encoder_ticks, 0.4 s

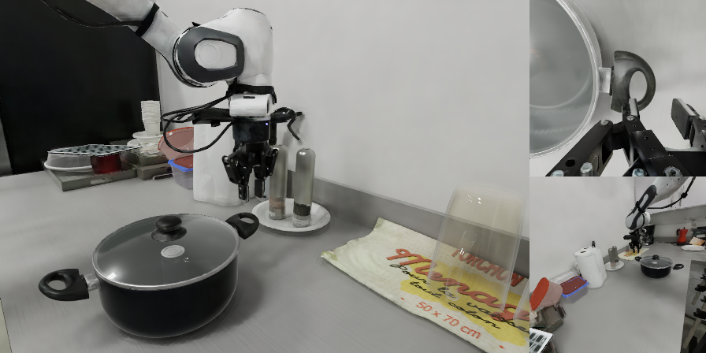R joints 10 44 -28 -89 20 128 67, 686 -160 163, -1 -2 -100, 100 0 -1, 35. Camera 281 -612 397, 67 68 -30, 72 -69 2
2158,2543,1733,1036,2279,3503,2805,35

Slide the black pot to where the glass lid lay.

2143,2573,1740,1075,2302,3489,2836,35
